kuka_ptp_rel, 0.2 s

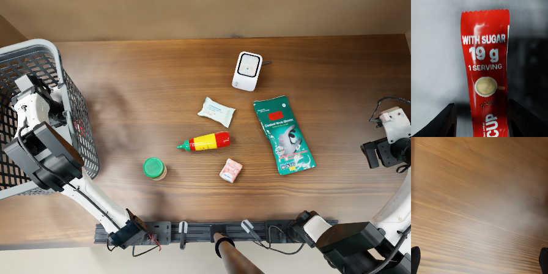R joints -49 76 72 -61 -15 -67, 235 -453 234, 47 -14 -87, 30 -90 31, 103. L joints 36 131 101 -50 5 15, 401 517 40, 22 3 -98, 33 -94 5, 41. Camera 37 37 912, 31 0 -95, -1 -100 0

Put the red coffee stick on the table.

R: GRIP(102.8)
L: PTP_REL {A1 -0.04, A2 -0.04, A3 -0.09, A4 0.02, A5 -0.09, A6 -0.06}
L: GRIP(36.4)
